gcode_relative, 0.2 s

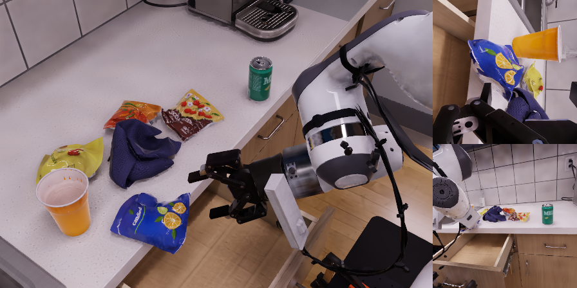R 434 32 294, 74 53 -41, 42 11 90, 87. Camera 93 427 949, 43 -56 -71, -79 -61 0

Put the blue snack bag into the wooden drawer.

G91 G1 X-6.5 Y-4.2 Z-14.6 A1.8 B-7.2 C0.8 S86.9
